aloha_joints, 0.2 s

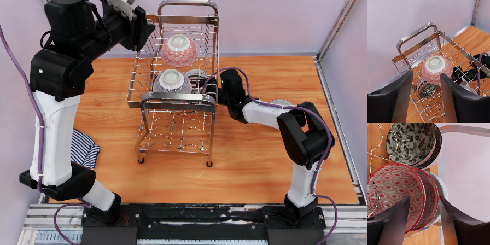R joints 31 109 65 24 -26 -69, 448 14 153, 50 81 -31, 57 -3 82, 41. L joints -23 87 136 -55 12 14, 325 139 554, 81 -57 -12, -59 -78 -21, 42. Camera -189 30 962, 51 3 -86, 1 -100 -3
[-0.408, 1.525, 2.382, -0.968, 0.210, 0.243, 0.49, 0.537, 1.908, 1.136, 0.424, -0.455, -1.212, 0.47]

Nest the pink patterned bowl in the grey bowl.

[-0.408, 1.525, 2.382, -0.968, 0.210, 0.243, 0.48, 0.557, 1.972, 1.162, 0.491, -0.419, -1.204, 0.48]
